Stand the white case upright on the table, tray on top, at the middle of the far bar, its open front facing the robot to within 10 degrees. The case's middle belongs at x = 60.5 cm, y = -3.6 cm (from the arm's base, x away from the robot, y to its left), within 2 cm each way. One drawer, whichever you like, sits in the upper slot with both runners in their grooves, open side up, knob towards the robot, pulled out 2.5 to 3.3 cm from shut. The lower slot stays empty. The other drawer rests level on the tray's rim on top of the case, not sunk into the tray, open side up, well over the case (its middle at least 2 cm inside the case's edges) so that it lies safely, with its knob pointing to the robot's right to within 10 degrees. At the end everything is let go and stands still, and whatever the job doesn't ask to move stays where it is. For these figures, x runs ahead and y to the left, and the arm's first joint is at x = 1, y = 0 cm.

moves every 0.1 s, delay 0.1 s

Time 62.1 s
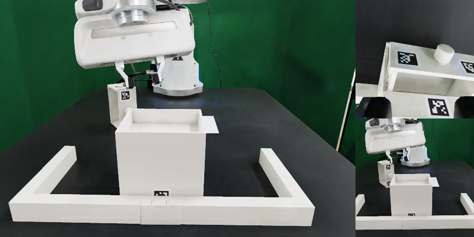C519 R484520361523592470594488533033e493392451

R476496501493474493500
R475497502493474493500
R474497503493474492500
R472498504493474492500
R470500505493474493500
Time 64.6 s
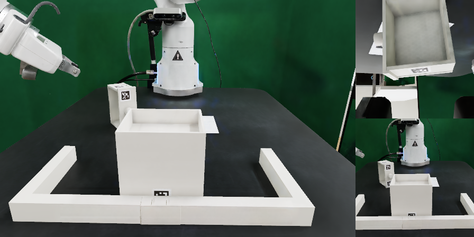C519 R445522397572560535458498591033e459407447

R498523518498491497500
R499522516498492498500
R499521515498493499500
R498520514498494499500
R498520513497494500500
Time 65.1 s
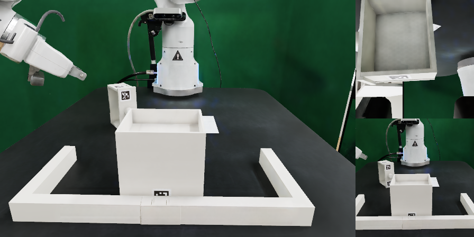C519 R446524402572557540452500588033e458408447

R498521512497495500500
R497521512497495500500
R496519510497496500500
R495518507497496501500
R494517506497497501500
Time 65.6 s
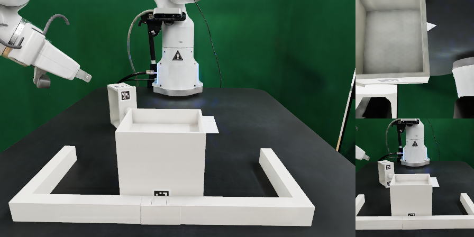C519 R447526404572556541450501586033e458408447

R494516505497497501500
R494516505498497501500
R494516505498497501500
R496514503
R498510501
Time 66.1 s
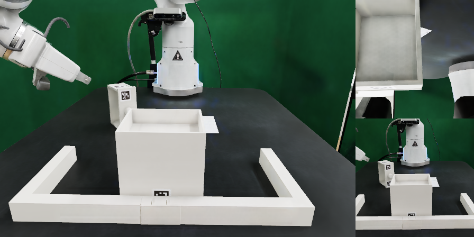C519 R446528405570558542448501585033e458408447

R499506499
R499502499
R499499498
R499497498
R498497498
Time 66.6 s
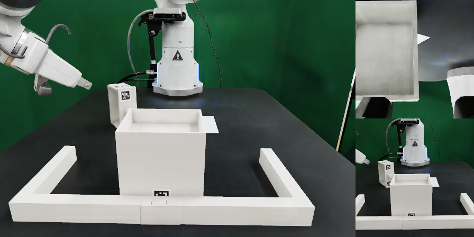C519 R446530406570558542447502585033e456410447

R498497498
R499498499
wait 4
R510506507
R520514512
R527520516
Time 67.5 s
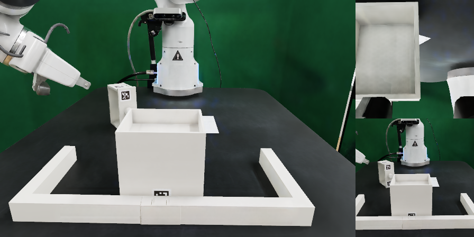C519 R447531406570558542447502585033e456410447

R529523516
R527521514
R519515509
R516512507
R514510505
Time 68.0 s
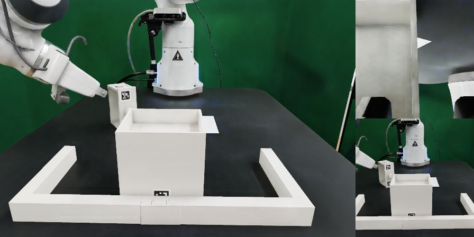C519 R454537411570557543446502584033e456410447

R514510505
R514510504
R513510504
R513509503
R513509503
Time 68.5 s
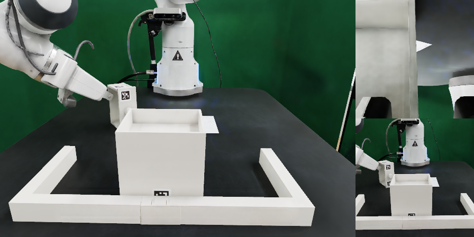C519 R457539413570557544446501584033e456410447

R512509503
R510507502
R509506500
R507505499
R507505499
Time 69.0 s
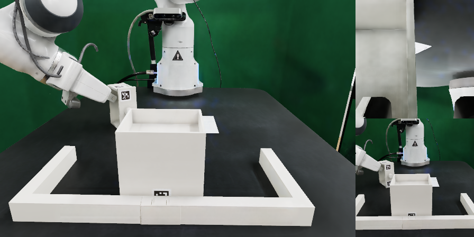C519 R458540414569557544446501584033e457410446

R507504499
R507504499
R506503499
R504502499
hold
hold
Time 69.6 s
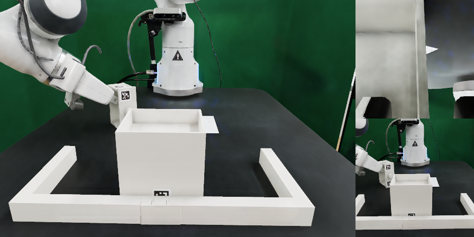C519 R460542413570558542447502585033e457410446

hold
hold
hold
hold
hold
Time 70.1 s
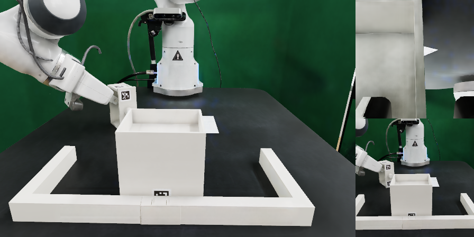C519 R460542414570558542447502585033e457410446

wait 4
R500499500500500500467
R500499500500500500467
R500499500500500500483
hold
hold
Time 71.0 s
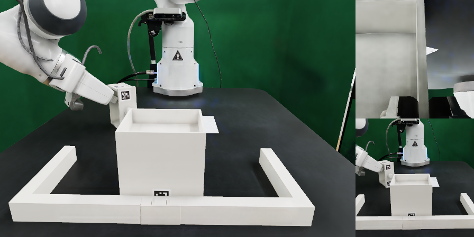C519 R460542414570558542447502585004e458409446

hold
R501480497501502502497
R503461493502504504497
R508450485505509509497
R514445479509513514497
R519446476511515517497
R522450476512516518497
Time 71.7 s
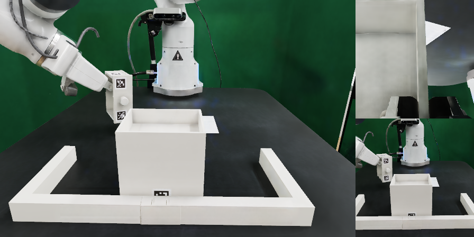C519 R461529406568563536458494590005e465402450

R522454477512517518497
R521457477512518517497
R519460477512518517497
R518461476512519518497
R517466476513519518497
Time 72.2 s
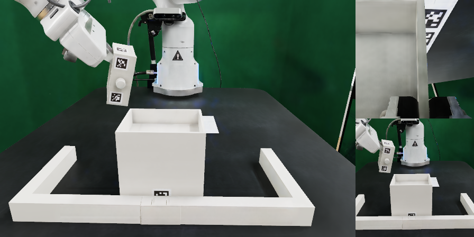C519 R468513395561573532482474595005e478393456

R517469475512519518497
R516476473512519518497
R515481470511519518497
R514488468511519518497
R513493468511519518497
